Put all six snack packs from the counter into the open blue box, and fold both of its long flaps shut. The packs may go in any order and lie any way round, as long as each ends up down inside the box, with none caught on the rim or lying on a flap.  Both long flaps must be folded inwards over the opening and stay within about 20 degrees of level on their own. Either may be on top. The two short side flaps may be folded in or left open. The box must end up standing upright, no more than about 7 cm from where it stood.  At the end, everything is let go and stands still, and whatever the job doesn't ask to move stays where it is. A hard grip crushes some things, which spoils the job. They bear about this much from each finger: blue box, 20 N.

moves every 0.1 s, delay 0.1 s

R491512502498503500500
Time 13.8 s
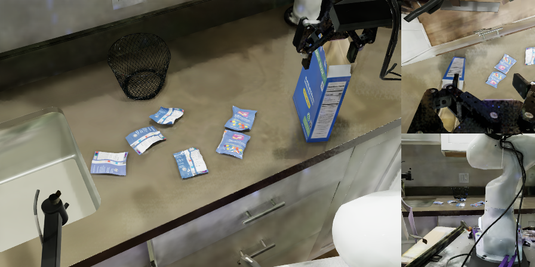C546 R564629418501600499402501482088e582547301

R482524505495506500500
R474533507493509501500
R469539511492511501500
R467541513492512501500
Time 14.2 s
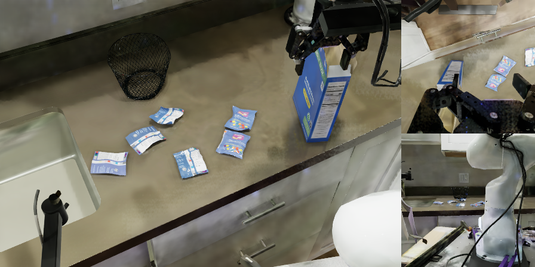C546 R560637419501600494401500487088e580545306

R468539514492512501500
R468538516492513501500
R467536518492513501500
R468535519493513501500
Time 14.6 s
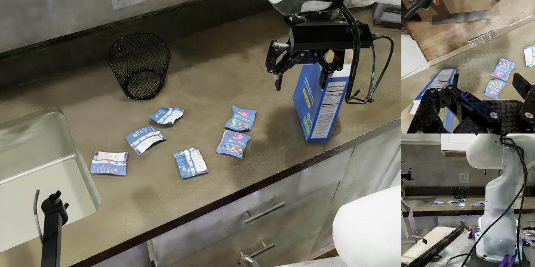C546 R553648420499599487400499496088e578543317

R468536520492513501500
R468537520492513502500
R468537520492512502500
R469538521492512501500
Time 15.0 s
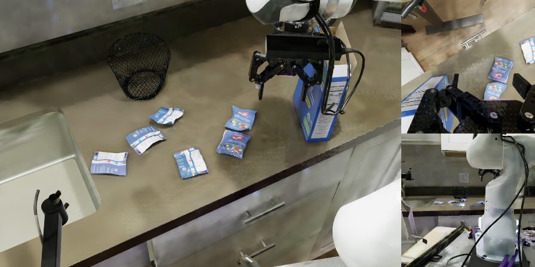C546 R544660424496598478400498508088e574543333

R468539521492512501500
R469538521492512501500
R468539522491513501500
R469539522491513502500
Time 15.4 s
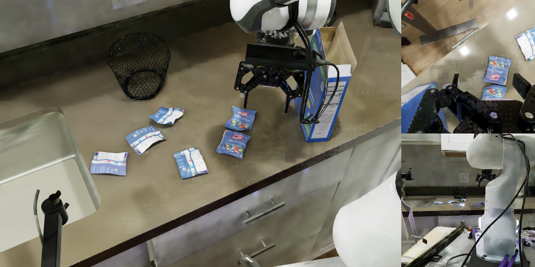C546 R538671427494596472401498517088e571545346

R470537522492512502500
R476527519494509501500
R479523517495508501500
R480518515496508501500
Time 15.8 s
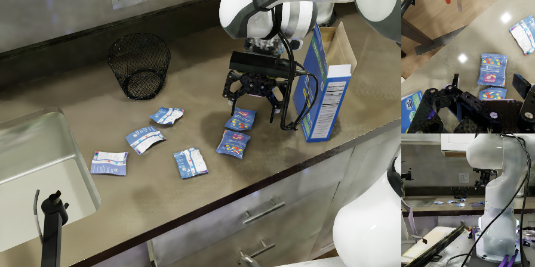C546 R532681431490593465403499525088e568550360

R481515514496508501500
R482513513497507500500
R484511511497506500500
R485509510498506500500
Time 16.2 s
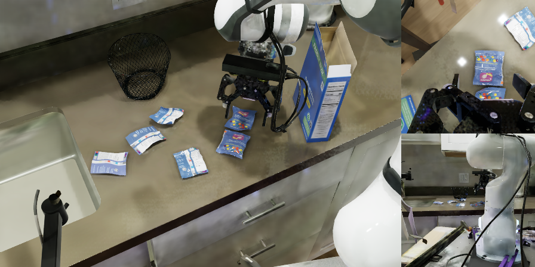C546 R529687434488592462405500530088e566553367

R486508509498506501500
R488507508498505501500
R488507508498505501500
R489506508498505500500
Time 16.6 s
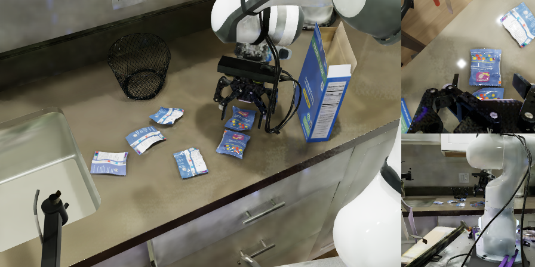C546 R527690435486591461405500533088e565556370

R490504507499504500500
R491501506499504500500
R492499505500503500500
R492498504500503501500
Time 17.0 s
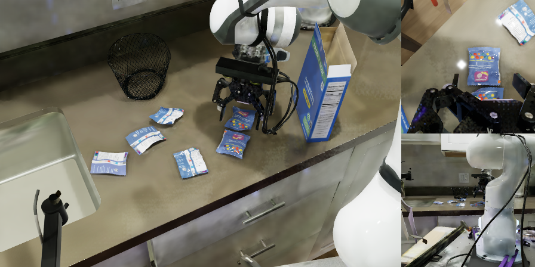C546 R526691435486591460406500534088e565557372

R493498504500503501500
R493498504
R495498504
R496499503
